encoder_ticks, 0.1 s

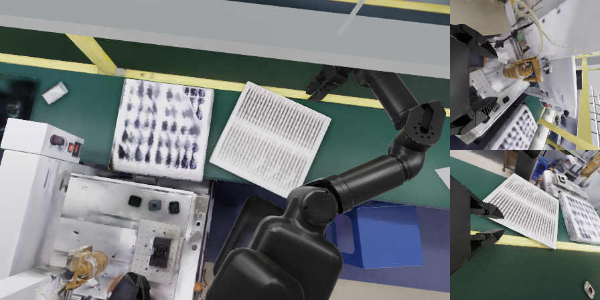R joints 81 -49 -69 -86 -33 14 91, 82 -613 73, 22 57 -79, 48 -77 -42, 26. L joints 4 48 21 -154 127 62 79, 358 211 208, 79 -17 -60, -19 -98 2, 94. Camera 193 -147 1158, 7 -14 -99, -89 -45 0
2970,1486,1262,1072,1677,2208,3078,26,2089,2590,2282,292,3494,2756,2942,94

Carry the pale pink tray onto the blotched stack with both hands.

2983,1488,1286,1119,1612,2231,3086,25,2089,2590,2282,292,3494,2756,2942,94
